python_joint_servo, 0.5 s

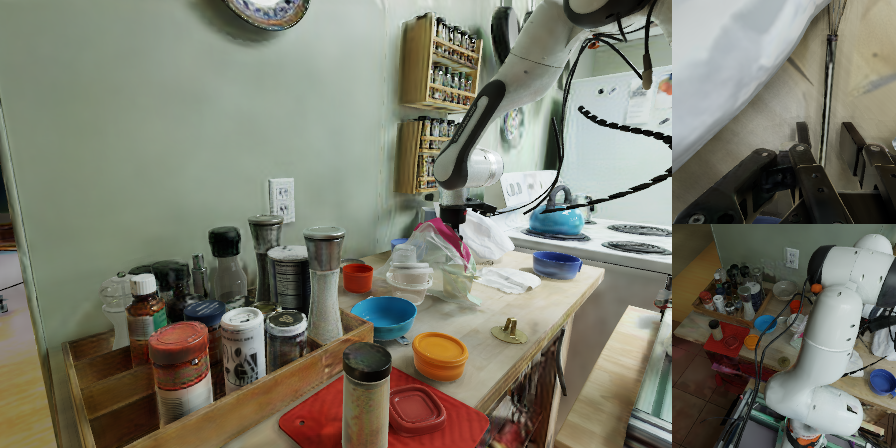R joints 3 24 -13 -127 9 150 -62, 532 -113 13, -3 -2 -100, -69 72 1, 28. Camera 63 758 303, 74 -65 -19, -66 -75 1
arm.servo_j([0.044, 0.427, -0.232, -2.211, 0.161, 2.610, -1.088])
arm.gripper.move(0.028)

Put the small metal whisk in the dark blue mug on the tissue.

arm.servo_j([0.045, 0.426, -0.233, -2.213, 0.161, 2.612, -1.088])
arm.gripper.move(0.000)
